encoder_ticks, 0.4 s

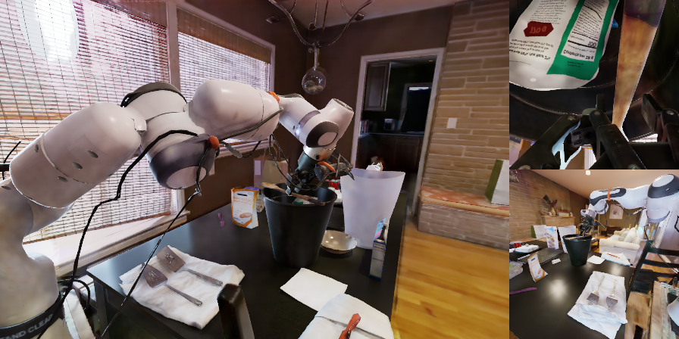R joints -49 55 57 -63 -13 100 -88, 730 -105 291, 7 50 -87, -99 13 0, 42. Camera 19 -610 556, 69 69 -21, 71 -71 1
1488,2678,2694,1332,1895,3190,1051,42

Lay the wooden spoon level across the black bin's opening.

1417,2588,2744,1264,1934,3158,1069,42
